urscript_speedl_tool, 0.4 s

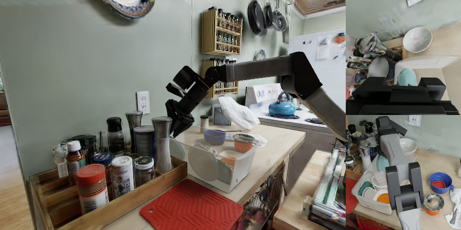R -6 193 578, -64 74 22, 67 39 63, 30. Camera 312, 0 21 98, 100 2 0

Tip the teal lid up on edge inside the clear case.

speedl(in_tool([-0.001, 0.001, -0.001, 0.00, 0.00, 0.00]), a=5)
rq_move(151)
